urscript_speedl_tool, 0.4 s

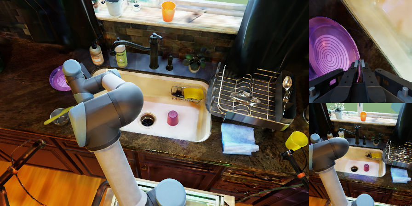R -435 1049 783, -26 91 32, 59 41 -70, 4. Camera 1118, 0 84 54, 100 0 0

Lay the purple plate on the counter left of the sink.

speedl(in_tool([0.000, 0.005, 0.014, -0.03, -0.01, -0.01]), a=5)
rq_move(255)
